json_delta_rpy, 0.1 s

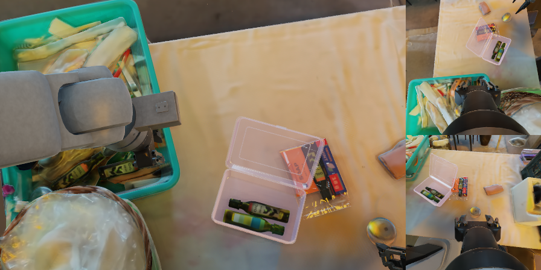R 251 -321 55, 43 7 -90, 17 -99 0, 73. L 438 87 123, 15 -21 -97, -99 -6 -14, 33. Camera 116 42 975, 37 -4 -93, -10 -100 0

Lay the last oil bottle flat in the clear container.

{"right": {"grip": 0.72}, "left": {"position": {"x": 1.3, "y": 12.7, "z": -7.7}, "rotation": {"roll": 0.1, "pitch": -0.4, "yaw": 1.5}}}
